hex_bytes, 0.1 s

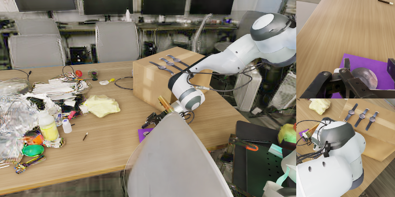R 5 668 697, -82 48 -29, -37 -7 93, 54. Camera 700, 2 55 83, 100 -3 0

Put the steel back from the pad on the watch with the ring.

80C8037EE80C72B79C556
